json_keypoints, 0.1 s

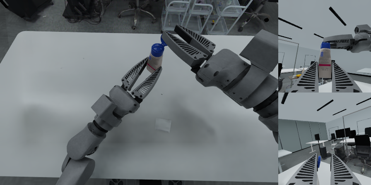R 625 -39 345, 75 66 0, 65 -74 -17, 42. L 592 9 250, 66 -65 37, -71 -71 0, 43. Camera 338 52 589, 44 -1 -90, 0 -100 1
{"right": {"points": [535.2, -118.1, 345.5, 605.1, -15.9, 350.8, 645.5, -61.8, 340.1]}, "left": {"points": [513.2, 87.1, 205.4, 570.1, -13.5, 250.4, 614.4, 31.1, 250.1]}}

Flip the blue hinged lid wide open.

{"right": {"points": [537.9, -120.9, 344.6, 607.0, -18.1, 350.9, 647.8, -63.8, 337.9]}, "left": {"points": [513.2, 87.1, 205.4, 585.2, 1.7, 250.3, 599.3, 15.9, 250.3]}}
